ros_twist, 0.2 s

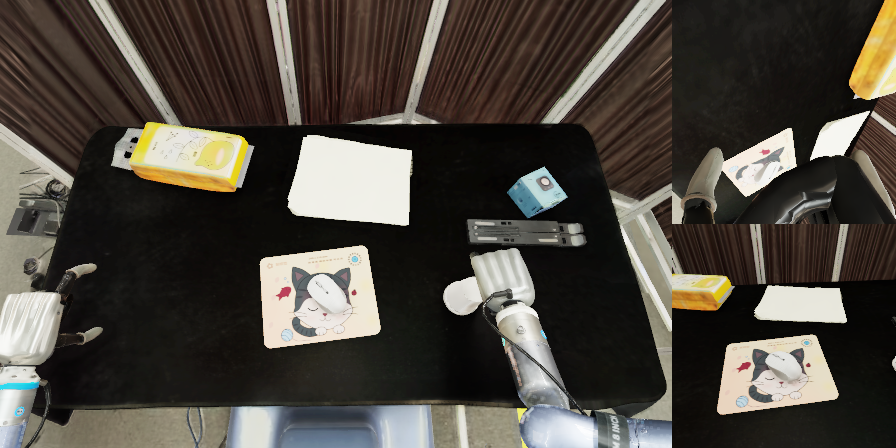R 381 -298 152, 1 1 -100, 98 21 1, 76, tips -21 80 132, -33 141 142, -31 77 86, -48 80 77, -59 83 58. L 331 418 203, 45 -44 -78, 87 2 49, 101, tips 12 72 135, 24 163 139, 27 84 83, 38 88 64, 54 84 56. Camera 223 -20 854, 37 2 -93, 2 -100 -1

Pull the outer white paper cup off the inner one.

right_twist: {linear: {x: 0.002, y: 0.004, z: -0.040}, angular: {x: -0.01, y: 0.02, z: -0.02}}
right_gripper: {position: 0.073}
right_thumb: {thumb_x: 0.000, thumb_y: 0.000, thumb_z: 0.000}
right_index: {index_x: 0.000, index_y: 0.000, index_z: 0.000}
right_middle: {middle_x: 0.000, middle_y: 0.000, middle_z: 0.000}
right_ring: {ring_x: 0.000, ring_y: 0.000, ring_z: 0.000}
right_little: {little_x: 0.000, little_y: 0.000, little_z: 0.000}
left_twist: {linear: {x: 0.000, y: 0.000, z: 0.000}, angular: {x: 0.00, y: 0.00, z: 0.00}}
left_gripper: {position: 0.101}
left_thumb: {thumb_x: 0.000, thumb_y: 0.000, thumb_z: 0.000}
left_index: {index_x: 0.000, index_y: 0.000, index_z: 0.000}
left_middle: {middle_x: 0.000, middle_y: 0.000, middle_z: 0.000}
left_ring: {ring_x: 0.000, ring_y: 0.000, ring_z: 0.000}
left_little: {little_x: 0.000, little_y: 0.000, little_z: 0.000}
